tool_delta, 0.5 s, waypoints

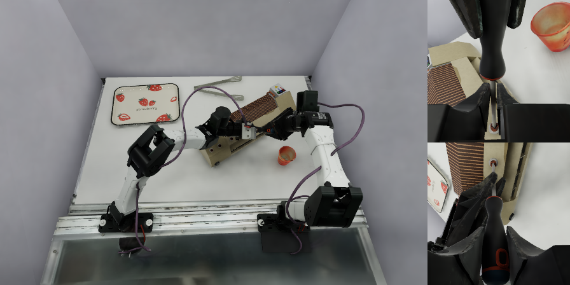R 226 748 494, -31 81 51, 55 58 -60, 26. L 200 814 535, 98 16 10, 0 52 -85, 6. Camera 958, 2 86 50, 100 -3 0

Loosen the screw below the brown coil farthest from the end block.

R502504502499501479474 L500500500500500500497
